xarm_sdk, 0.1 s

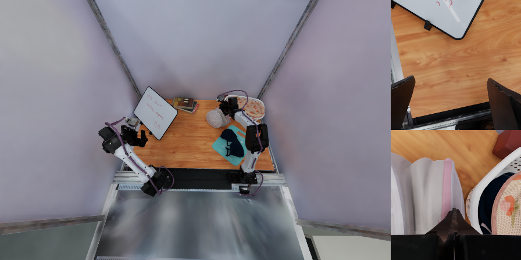R 517 -197 146, 74 32 -59, 58 -75 32, 0. L 185 365 280, 76 -19 -62, -25 -97 -1, 84. Camera -172 14 967, 51 2 -86, 2 -100 -1
right.set_servo_cartesian([517.4, -197.0, 146.2, 151.5, -47.8, 59.6])
right.set_gripper_position(0)
left.set_servo_cartesian([185.1, 364.8, 279.5, -178.8, -52.0, -15.5])
left.set_gripper_position(844)

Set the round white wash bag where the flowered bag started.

right.set_servo_cartesian([513.7, -197.8, 179.1, 151.9, -47.3, 59.4])
left.set_servo_cartesian([185.2, 364.9, 279.5, -178.6, -52.1, -15.7])
left.set_gripper_position(850)
